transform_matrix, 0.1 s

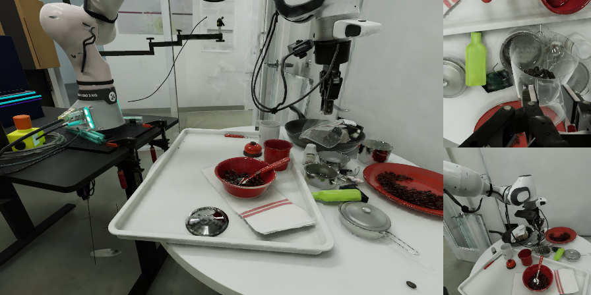R 767 -41 220, 10 3 -99, -5 100 3, 26. Camera 636 -673 362, -22 89 -41, 97 25 0
matrix: -0.994 -0.053 0.100 0.767 -0.050 0.998 0.034 -0.041 -0.102 0.028 -0.994 0.220; gripper: 0.026

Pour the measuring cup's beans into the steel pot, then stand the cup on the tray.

matrix: -0.963 -0.126 0.240 0.821 -0.120 0.992 0.039 -0.050 -0.243 0.009 -0.970 0.192; gripper: 0.000
